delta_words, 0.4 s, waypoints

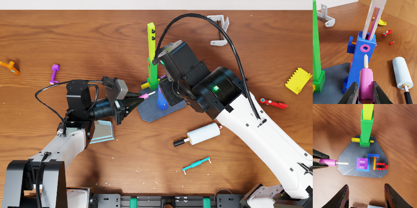R 40 642 289, -24 85 47, 87 -3 50, 34. L -54 746 280, 90 24 37, 43 -25 -87, 13. Camera 909, 0 94 33, 100 0 0

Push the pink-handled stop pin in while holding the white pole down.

R left 8 down 5 away 4 tipnear 2 cw 4 close 1 L right 0 close 13
